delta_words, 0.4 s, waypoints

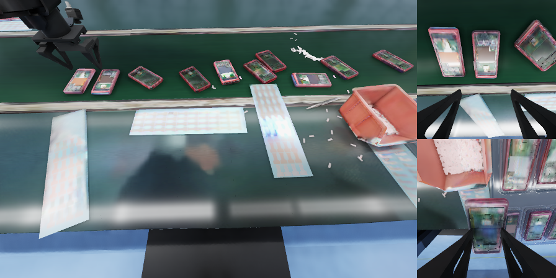R 529 251 127, 1 100 2, 100 -1 4, 47. L -364 291 415, 0 100 0, 100 0 0, 85. Base. Camera 385, 0 87 50, 100 0 0

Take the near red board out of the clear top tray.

R left 44 down 3 away 31 tipnear 1 open 5 L right 0 tipaway 0 open 1 B500500500
